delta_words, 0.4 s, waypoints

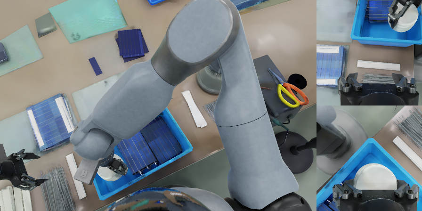R -166 821 113, -4 99 -9, -94 -1 33, 91. L -373 758 105, 26 95 16, 50 1 -87, 80. Camera 944, 0 92 40, 100 0 0

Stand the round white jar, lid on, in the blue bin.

R right 1 down 68 cw 1 close 15 L right 0 tipaway 0 open 1
